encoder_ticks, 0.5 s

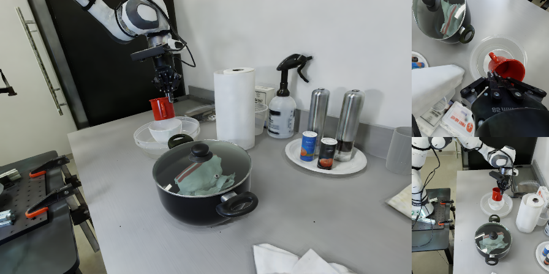R joints 12 25 -6 -108 -13 125 -16, 595 22 193, -12 -24 -96, -51 85 -14, 5. Camera 256 -669 390, 52 74 -44, 79 -61 -9
2182,2338,1980,819,1895,3465,1871,5

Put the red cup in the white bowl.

2181,2334,1981,809,1895,3472,1869,0
